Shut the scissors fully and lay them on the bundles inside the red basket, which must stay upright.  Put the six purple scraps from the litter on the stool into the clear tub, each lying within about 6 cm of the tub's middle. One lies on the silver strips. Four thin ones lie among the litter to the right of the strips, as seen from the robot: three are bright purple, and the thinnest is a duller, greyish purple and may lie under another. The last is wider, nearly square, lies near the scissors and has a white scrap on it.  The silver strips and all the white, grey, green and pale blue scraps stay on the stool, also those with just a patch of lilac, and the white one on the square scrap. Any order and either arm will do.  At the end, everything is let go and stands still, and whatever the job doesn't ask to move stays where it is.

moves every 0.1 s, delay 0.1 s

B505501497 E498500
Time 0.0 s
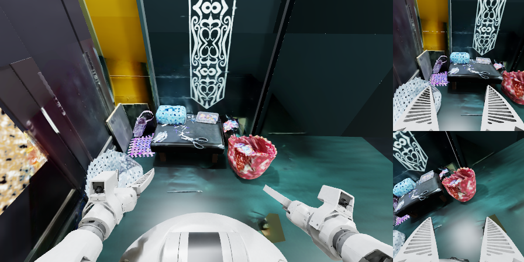C539 R575634322501567574586537466117e541589190 L444621341502539592600496500118e438581177 E500539

B510502497
B515503497
B519503496
B521504496
B522504496
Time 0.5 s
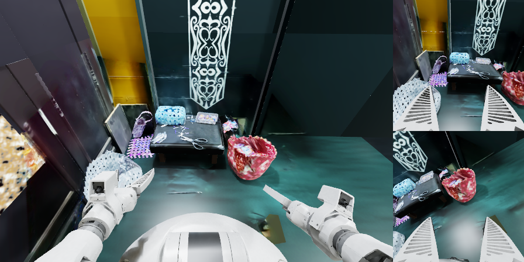C539 R575634323501567574586537466117e540589191 L444621341502539592600496500118e438581177 E500539

B522505496
B522505496
B522505496
B522505497
B522504496
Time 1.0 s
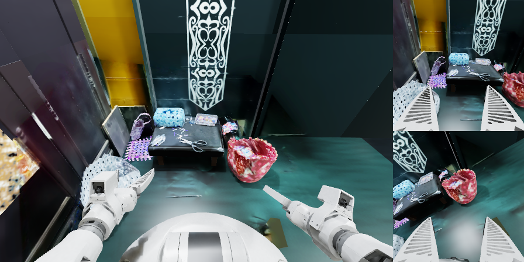C538 R574631324501567574586537465117e538586193 L442618344502539592600496499118e436578180 E500539

B522504496
B522504496
B522505496
B522505496
B522505496
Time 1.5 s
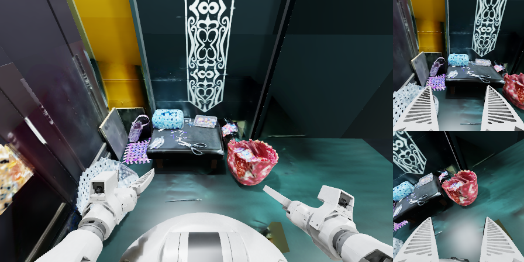C539 R576634324501567574586537466117e541589192 L444621342502539592600496500118e439581178 E500539

B522505496
B522505497
B522505497
B522504496
B522504496
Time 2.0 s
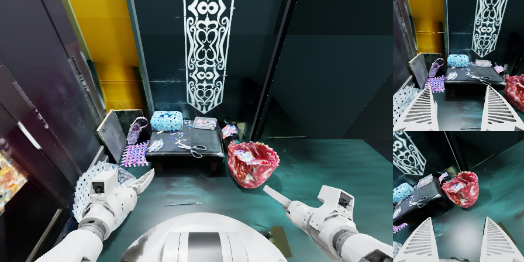C539 R575630325501567574586537466117e540586193 L443617343502539592600496500118e437577179 E500539

B522504496
B522505496
B523505496
B523505496
B523505497
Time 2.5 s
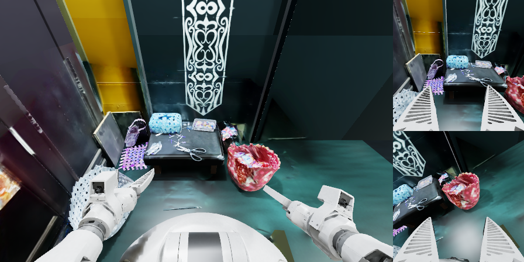C539 R572637325501567574586537466117e538592193 L441624343501539592600496500118e435584179 E500539

B522505497
B522505496
B522505496
B522504496
B522504496
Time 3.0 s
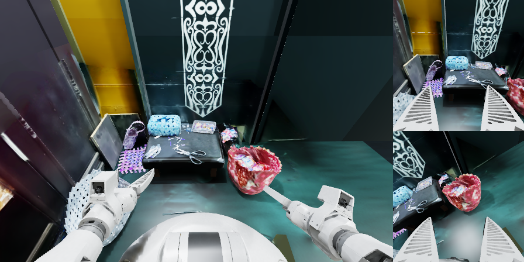C539 R577635322501567574587537466117e543591190 L446622340501539592600496500118e441582176 E500539

B522504496
B522505496
B522505496
B522505496
B522505496
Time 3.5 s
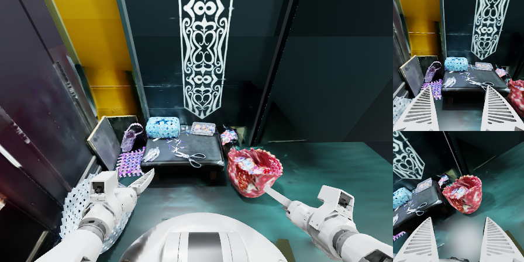C539 R573635321500567574587537466117e539591189 L442622339501539592600496501118e437582175 E500539

B522505496
B522505496
B522505496
B522505496
B522504497
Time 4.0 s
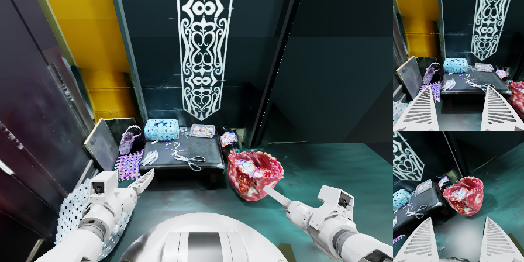C538 R577633325501567574586537465117e542589193 L446620344502539592600496499118e439580180 E500539

B522504497
B522504496
B522505496
B522505496
B522505496
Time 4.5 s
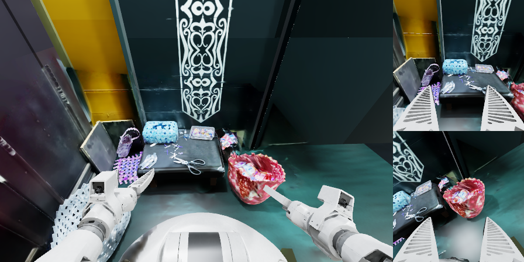C539 R577632326501567574586537465117e542588194 L446619345502539592600496500118e439579181 E500539

B522505496
B522505496
B522505496
B522505496
B522505496
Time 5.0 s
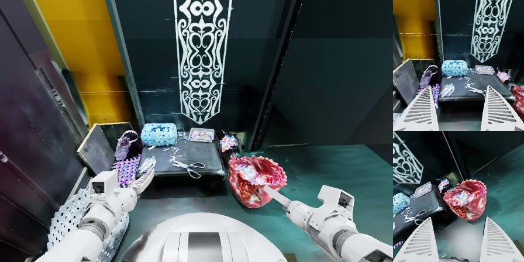C539 R576633323501567574586537466117e541588191 L445620342502539592600496500118e439580178 E500539

B522505496
B522505496
B522505496
B522505497
B522504497
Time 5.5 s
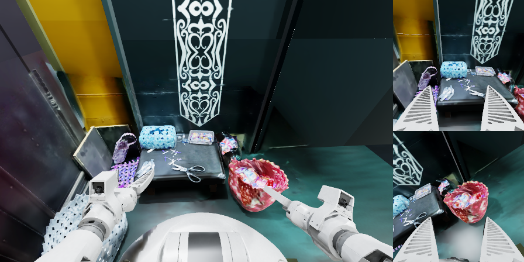C539 R571631325501567574586537465117e536587193 L440618344502539592600496500118e433578180 E500539

B522504496
B522504496
B522505496
B522505496
B522505496
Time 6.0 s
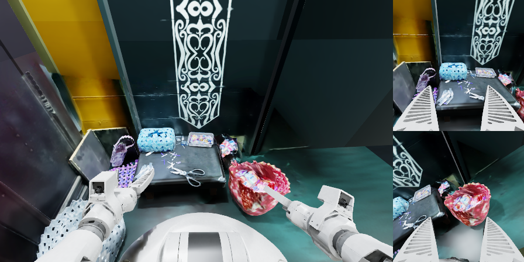C539 R573634324501567574586537465117e538589192 L442620343502539592600496499118e435581179 E500539

B522505496
B522505496
B522505496
B522505497
B522505497
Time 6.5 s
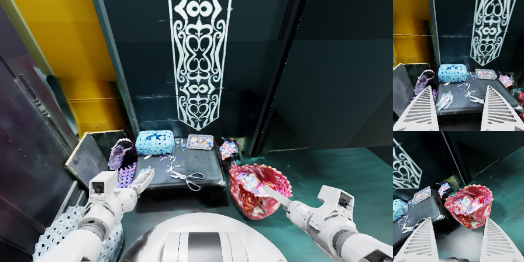C539 R570633322501567574587537466117e536588190 L439619340501539592600496500118e434580176 E500539

B522505496
B522505496
B522505496
B522505496
B522505496
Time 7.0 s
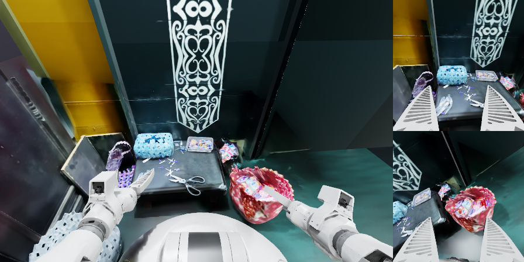C538 R576628325502567574586537465117e540584193 L445615345503539592600496499118e437575181 E500539

B522505496
B522504496
B522504496
B522504496
B522505496
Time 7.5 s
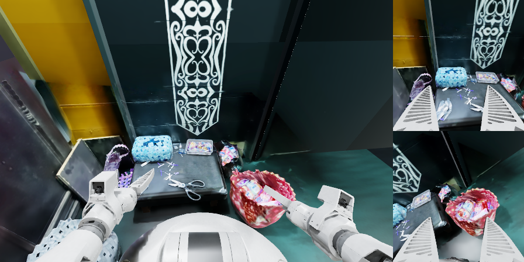C539 R575632324502567574586537465117e539588193 L444619344502539592600496499118e436579180 E500539

B522505496
B522505496
B522505496
B522505497
B522505497
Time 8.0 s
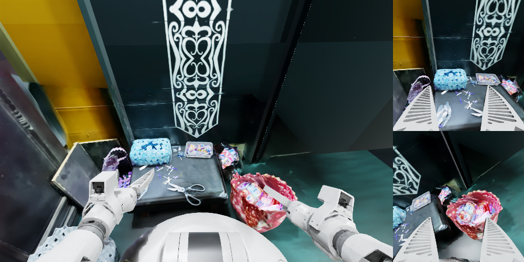C539 R577637323502567574586537465117e541592191 L446624343502539592600496499118e439584179 E500539

B522505496
B522505496
B522505496
B522505496
B522505496
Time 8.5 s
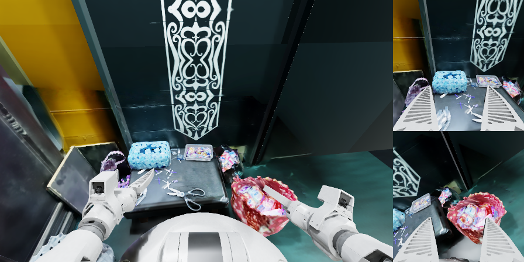C539 R579634323501567574586537465117e543589191 L447620342502539592600496499118e441581178 E500539

B522505496
B522505496
B517504497
B512503498
B508502499
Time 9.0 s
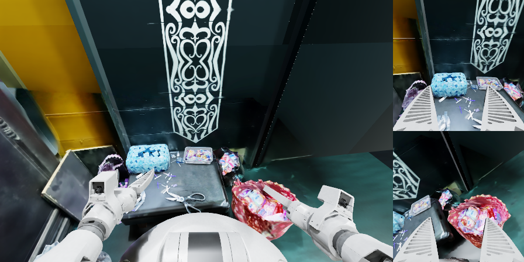C538 R577632324501567574586537466117e542587192 L446619343502539592600496500118e440579178 E500539

hold
hold
hold
hold
hold
R492500502499497499460 L497502504497503502460
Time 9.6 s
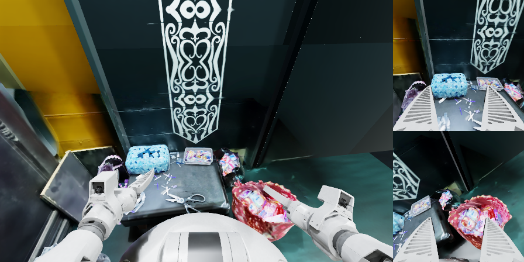C539 R578634324500567574587537466117e545590193 L446621342501539592600496501118e441582179 E500539

R484500505498495498460 L494505508495506504460
R473499510497489495463 L493506514491511507472
R466499513495484492488e536528529 L492508517487514509500
R460500516493478490494e574536542 L491506520484518512500
R457503518492473487500 L490505521482521514500
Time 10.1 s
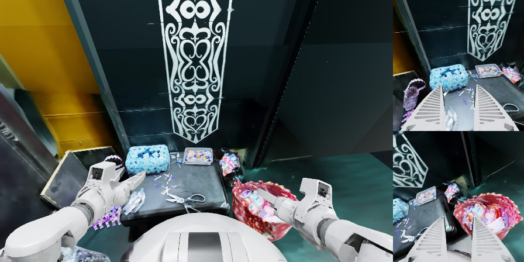C539 R566635327493572569593530478063e554596200 L443627345511555583599505484073e426588194 E500539

R456507518490468484500e709473562 L487504522482521515500
R459509518489465481500e755398617 L484503522482521516500
R457520511483461477500e724377654 L479505520480520518500e412380595
R462535504478457471500e679371686 L476508518476523520500e433359605
R488550503476458463500e630369702 L466506522474525523500e458352616
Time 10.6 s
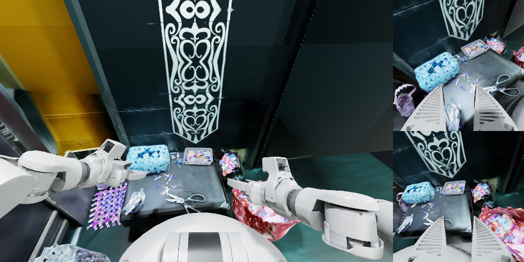C539 R534628335468571563595526519063e596598221 L444633352524578558585511449072e391574231 E500539

R529559513477462455500e582369700 L451500528475525525500e485376616
R553562526479465451500e540376688 L438493534476523526500e506403610
R560560537481464449500e504387679 L431490539475524527500e521420609
R557556547483461448500e471396671 L431489540475524527500e531428606
R547549553486457449500e440404662 L430488540474525528500e541431604
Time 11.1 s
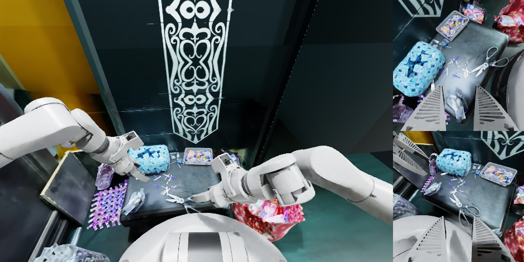C539 R508640329458585533579516559063e611584268 L445643355522594526561507421072e385545267 E500539

R532543557488453453500e412412647 L432484538477523526500e543436592
R518537558490451456500e393407630 L433481535481520525500e543440579
R507535558493456462500e385412603 L440476530487515521500e535447557
R498533553495462468500e382424570 L454472527494509515500e524457535
R495538545497475477500e401451540 L479473525501503507500e511472515
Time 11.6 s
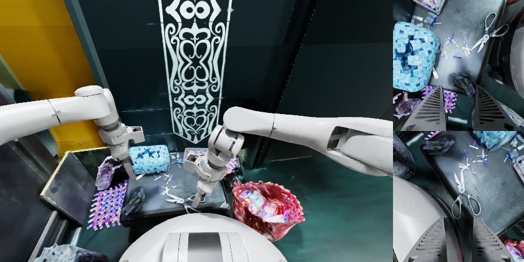C539 R504660337484599503543504590063e586566306 L430645362504600497541496409072e396532292 E500539

R493544539500483483500e415474519 L497486513503501502500
R492536533502490489500e439488507 L502496503
R486521519502495497500e465498500
R490509506 Le502491502
R496502502 Le502491502
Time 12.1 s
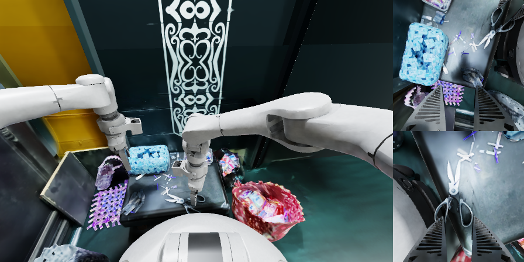C539 R502677348501600500526500597063e560557314 L426641366499600499539499408072e398526296 E500539

L500495505
hold
L499504497
L499502498
hold
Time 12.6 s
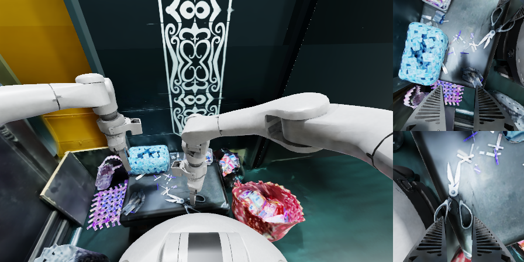C539 R501677348501600500526500597063e560557314 L426640366499600499539500408072e398524296 E500539

hold
hold
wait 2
R500501499
R501502498
R501503498
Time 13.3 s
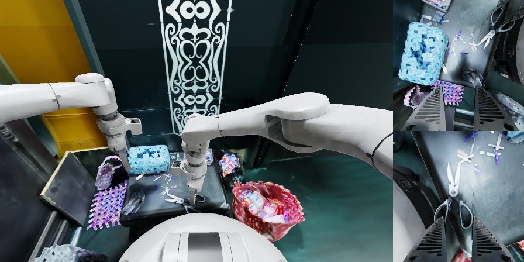C539 R501677348501600500526500597063e560557314 L426640366499600499539499408072e398524296 E500539

R500504496
R500505495e500495502
R500505495e500493503
R498501501
R499501501
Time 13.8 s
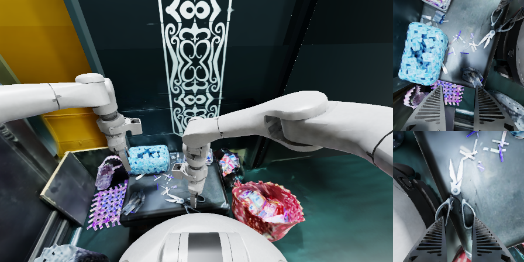C539 R502679347501600500525500597063e560556314 L426640366499600499539499408072e398524296 E500539

R500503498
R500504497
R501505495
R501505495e500496501
R501505495e499495502
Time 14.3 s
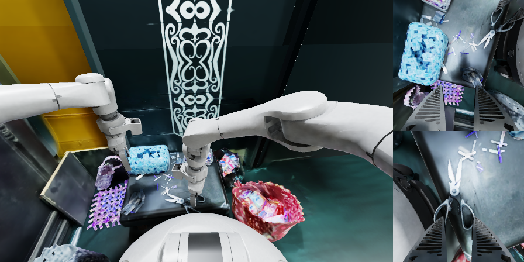C539 R502681346501600500525500597063e560556314 L426640366499600499539499408072e398524296 E500539

R497502501
R499502501
R500503498
R500504497
R500506495
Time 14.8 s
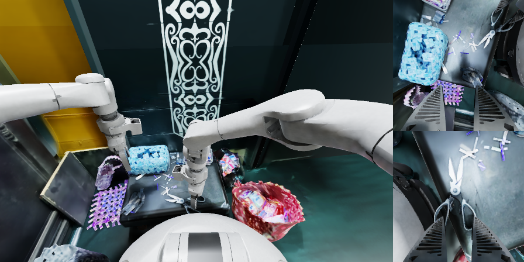C539 R502682346501600501525499597063e560556315 L426640366499600499539499408072e398524296 E500539

R501506495
R501505496
R501505496
R501504496
R501505497e499497501
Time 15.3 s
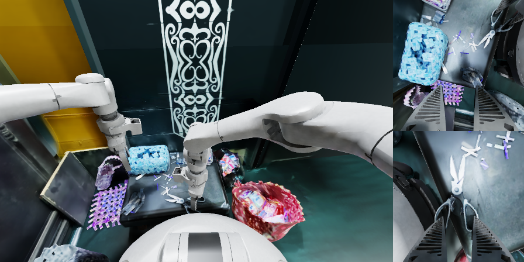C539 R502683345501600500525499597063e560557314 L426640366499600499539499408072e398524296 E500539

R500505497e498498501
R497502501
R498503501
R499504500
R500505497
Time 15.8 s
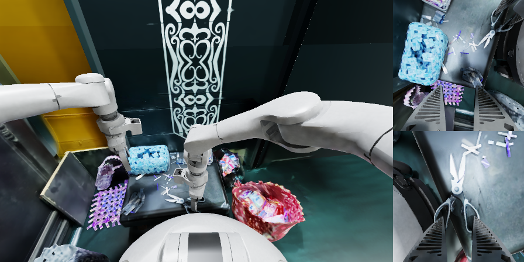C539 R502685345501600501526499597063e559556314 L426640366499600499539499408072e398524296 E500539

R500506496
R500505497
R500504497
R500505497
R500505497
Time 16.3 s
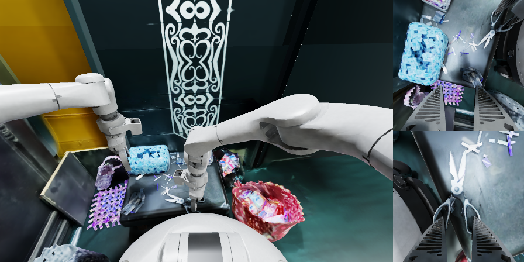C539 R502687345501600501526499597063e559557314 L426640366499600499539499408072e398524296 E500539

R499504497
R499504497
R500504497
R500504497
R500504497
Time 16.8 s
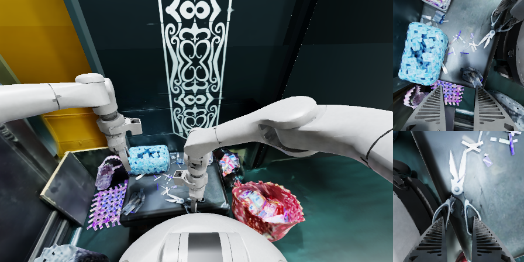C539 R502688345501600501526499597063e558558313 L426640366499600499539499408072e398524296 E500539

R500505497
R500504497
R500502497
R500501497
R500501498
R500501498
hold
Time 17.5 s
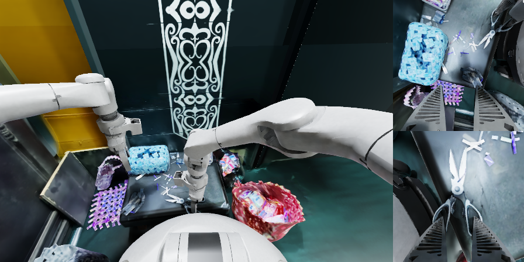C539 R502689345501600500526499597063e558559313 L426640366499600499539499408072e398524296 E500539

hold
hold
hold
R500500500501500500460
R500500499501500500460
R499497499500500500466
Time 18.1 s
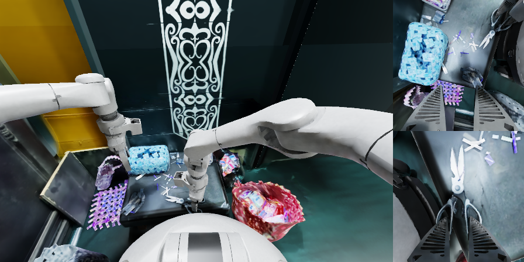C539 R503690345501600501525499597036e558559313 L426640366499600499539499408072e398524296 E500539

R499494499500500500486
R499484500500500500486
R499475503501500500486
R500467505
R501463504
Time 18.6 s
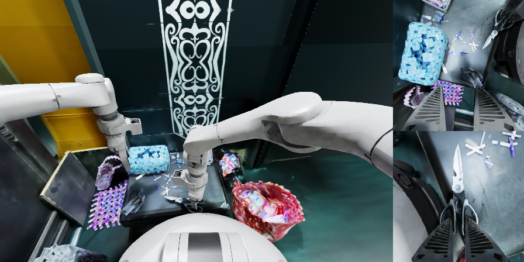C539 R502684343501600500525500597026e560556315 L426640366499600499539499408072e398524296 E500539

R502464505
R502467506
R502480505
R501491505
R501497503
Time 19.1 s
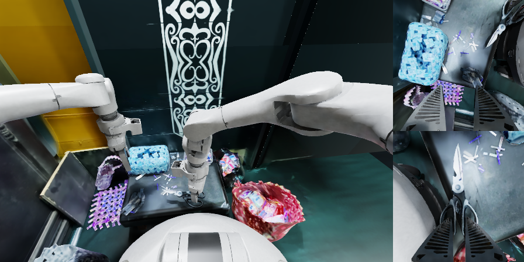C539 R502671343501600500525499597026e563548317 L426640366499600499539499408072e398524296 E500539

R500497503
R500497503
R500497502
R500498502
hold
hold
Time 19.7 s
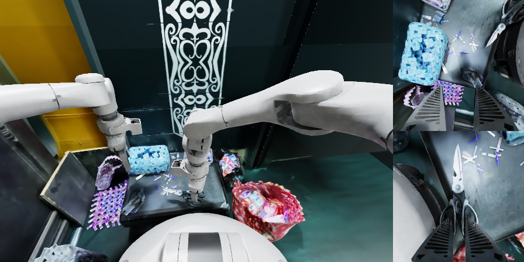C539 R502671344501600501525499597026e564547317 L426640366499600499539499408072e398524296 E500539

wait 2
R508494501
R517488502
R534483504
R547480505
R559483508500499500490
R563485509
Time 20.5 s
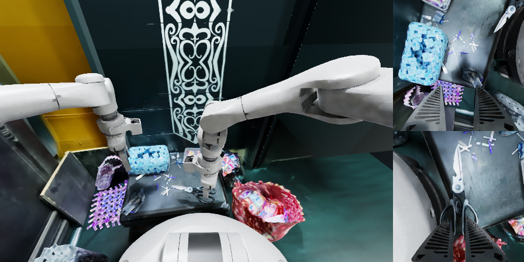C539 R517664345501600501524499597026e577540318 L426640366499600499539499408072e398524296 E500539

R565487508500498500490
R564488508500497500490
R563490508500497501490
R562491508501497501490
R562492508501497501490
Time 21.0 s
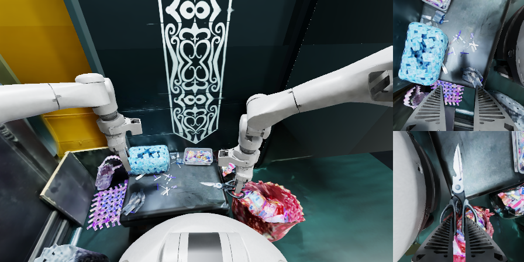C539 R550659349502600500519499598026e601529310 L426640366499600499539499408072e398524296 E500539

R561493508500497501490e541493469
R561495508500497501490e537498467
R564499504
R563505505500499501490
R562510509
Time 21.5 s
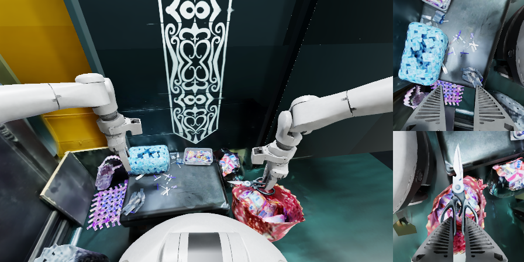C539 R582658352502600500513499599026e618526297 L426640366499600499539499408072e398524296 E500539

R546531506
R532549503
R517565496e494545503
R509570494e488550505
R505570487
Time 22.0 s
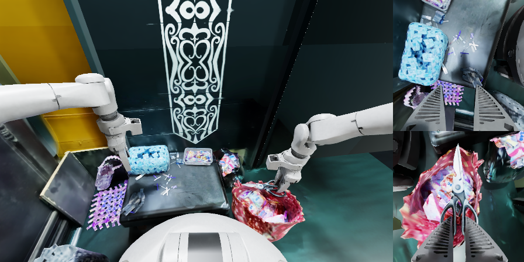C539 R599676357501600503513497599026e620537293 L426640366499600499539499408072e398524296 E500539

R502565488
R498548491
R498536491
R498519494
R498509495
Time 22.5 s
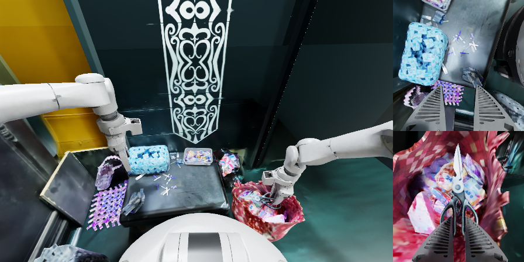C539 R601699355502600501513499599026e614553296 L426640366499600499539499408072e398524296 E500539

R499503498
R499502499
R498502498
R498502497
R499502498
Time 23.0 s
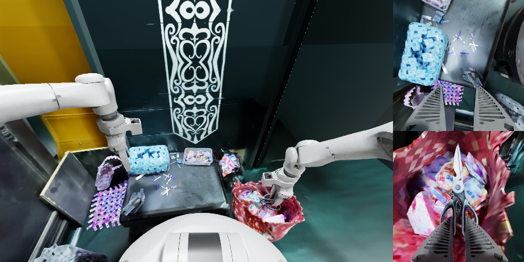C539 R601700355502600501513499599026e613555296 L426640366499600499539499408072e398524296 E500539

R499501499
hold
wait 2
R500502500
R500503500
R500504500
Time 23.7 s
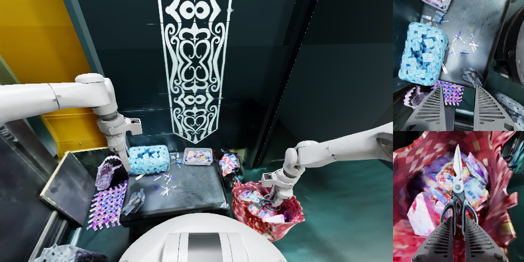C539 R600701354501600501513499599026e613555296 L426640366499600499539499408072e398524296 E500539

R500504500
R500503500
R500503500
R500504500
R500504500
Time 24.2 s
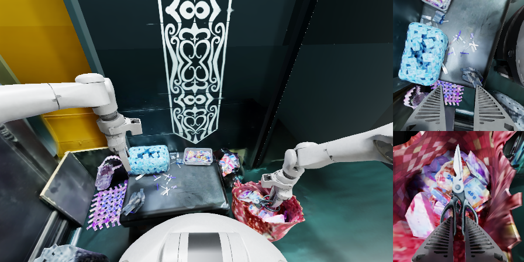C539 R600703354501600501513499599026e612556296 L426640366499600499539499408072e398524296 E500539

R500504500
R499503500
R499504500
R500504500
R500503500
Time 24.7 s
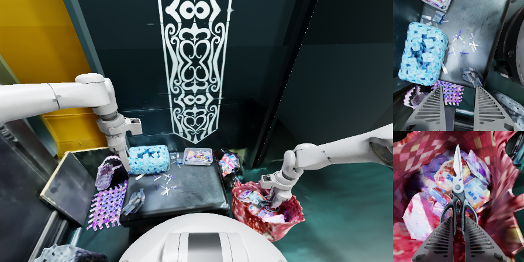C539 R600705354501600501513499599026e611558296 L426640366499600499539499408072e398524296 E500539

R500503500
R500504500
R500504499
R500503500
R500503500
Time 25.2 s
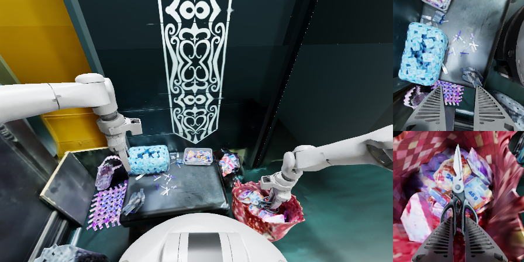C539 R600706354502600501513499599026e611559296 L426640366499600499539499408072e398524296 E500539

R500503500
R500504500
R500504500
R500504499
R500503499
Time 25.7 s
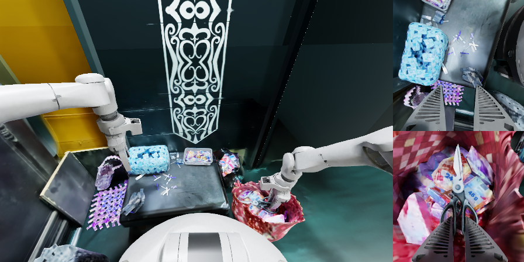C539 R600708355502600501513499599026e610561296 L426640366499600499539499408072e398524296 E500539

R500504499
R500500500
R500500500
R500499500
hold
